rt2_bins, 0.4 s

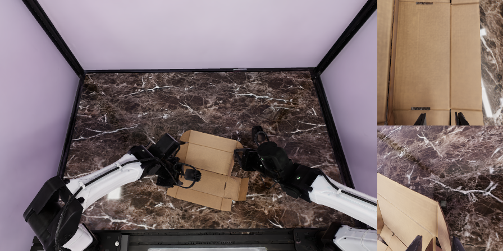R 292 -123 129, 58 46 -67, 12 -87 -48, 30. L 212 91 71, -13 -48 -87, -97 22 2, 26. Camera 40 58 908, 42 0 -91, -1 -100 -1

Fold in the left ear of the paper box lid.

0 127 131 128 101 134 108 210 128 128 128 128 128 128 183
